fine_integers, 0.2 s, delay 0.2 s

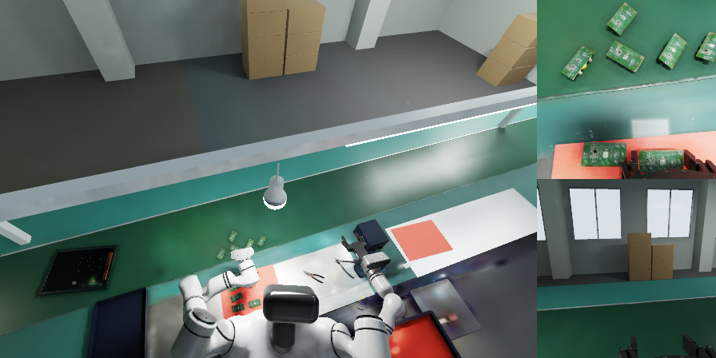R 419 -334 226, 93 24 -28, 25 -97 0, 64. L 294 135 24, 24 5 -97, 23 -97 0, 63. Camera -78 63 1262, 62 -1 -78, 3 -100 3
41950,-33359,22642,-23753,-3019,-17814,6420,29363,13514,2414,-30725,-3583,-3794,6320

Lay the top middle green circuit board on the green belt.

41950,-33359,22642,-23753,-3019,-17814,6420,29356,13493,2246,-30668,-3563,-3814,1539
